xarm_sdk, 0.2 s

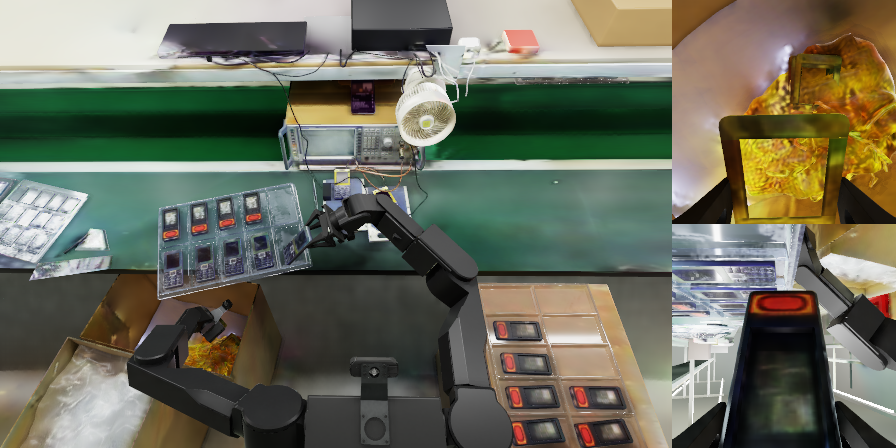R 486 165 899, -23 85 -48, -96 -26 0, 53. L 379 534 457, 17 5 -98, -67 -73 -15, 53. Camera -123 48 1860, 56 3 -83, 2 -100 -3
right.set_servo_cartesian([486.4, 164.8, 898.5, -179.9, 61.4, -74.7])
right.set_gripper_position(453)
left.set_servo_cartesian([379.1, 534.0, 456.6, -171.1, -4.9, -43.3])
left.set_gripper_position(446)

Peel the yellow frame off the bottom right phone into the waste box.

right.set_servo_cartesian([486.3, 164.9, 898.5, -179.9, 61.4, -74.7])
right.set_gripper_position(356)
left.set_servo_cartesian([378.5, 535.0, 411.0, -171.1, -2.9, -43.8])
left.set_gripper_position(424)
